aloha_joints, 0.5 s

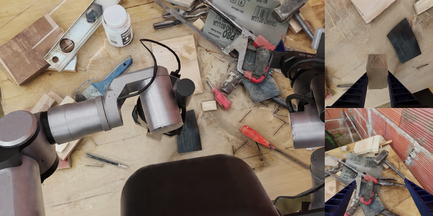R joints -2 -21 -14 -145 -9 89 -69, 394 -368 247, 78 -25 -57, -31 -95 -1, 103. L joints -68 23 -67 -95 63 93 37, 285 -9 84, 0 0 -100, -52 -86 0, 38. Camera 118 5 1117, 21 -3 -98, -16 -99 0
[-1.192, 0.402, -1.176, -1.651, 1.095, 1.615, 0.653, 0.37, -0.040, -0.360, -0.252, -2.530, -0.162, 1.555, -1.200, 1.00]

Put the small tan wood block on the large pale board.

[-1.099, 0.896, -1.126, -1.983, 1.204, 1.541, 0.911, 0.00, -0.040, -0.360, -0.252, -2.530, -0.162, 1.555, -1.200, 1.00]
